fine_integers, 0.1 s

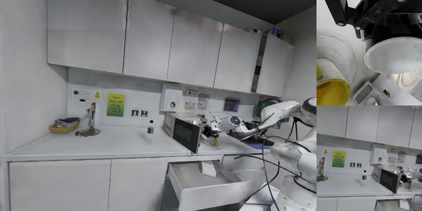R 568 -45 140, 75 -23 -62, 63 52 57, 80. Camera -28 909 466, 86 -50 -10, -49 -86 11
56771,-4452,14032,11883,19111,2832,8039

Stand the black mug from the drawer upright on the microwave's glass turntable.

61449,-5135,14812,8905,19263,2109,4027
